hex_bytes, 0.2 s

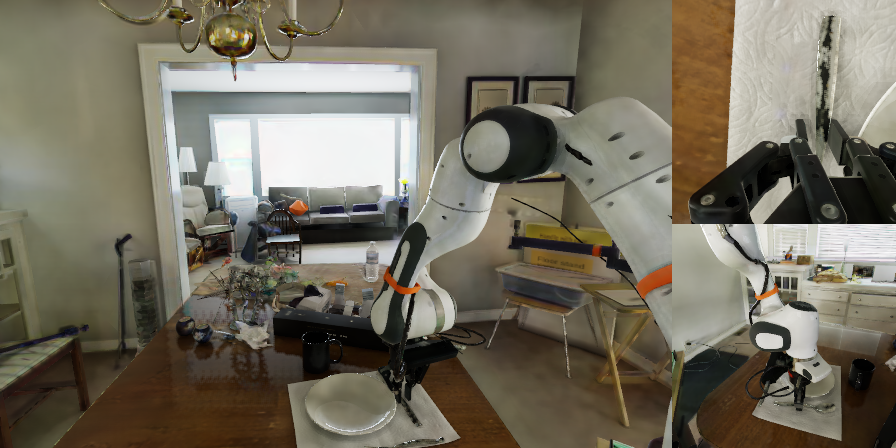R 164 590 799, 0 100 1, -94 0 -35, 25. Camera 611, 0 18 98, 100 1 0

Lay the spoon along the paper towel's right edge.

7FF804801807812800FFD
